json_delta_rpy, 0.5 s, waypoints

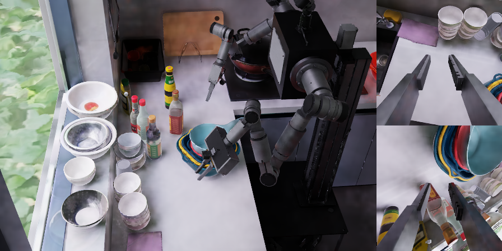R 431 -124 225, 31 34 -89, 25 87 42, 27. L 516 412 296, 57 7 -82, 21 -98 6, 27. Base. Camera 625 1562 1569, -4 -74 -67, -100 6 0

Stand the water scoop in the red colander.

{"done": true}
